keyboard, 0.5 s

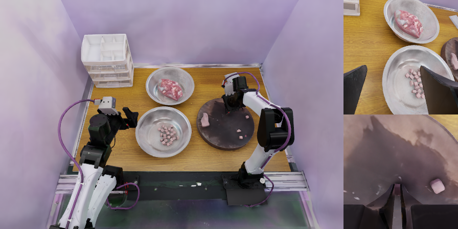R 313 910 546, -14 91 39, 95 1 32, 9. L -195 717 417, 24 25 94, 94 -30 -16, 86. Camera 965, 0 87 50, 100 0 0

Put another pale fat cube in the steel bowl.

R> a55 r47 s14 q1 x9
